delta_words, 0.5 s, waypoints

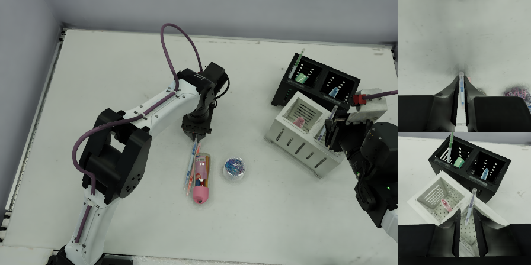R 331 673 330, -3 37 93, 100 -3 5, 22. L 1 825 356, 4 99 11, 98 -2 -21, 7. Camera 845, 1 91 41, 100 -1 0

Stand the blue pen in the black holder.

R right 0 open 1 L left 3 down 4 near 2 tipleft 1 open 15
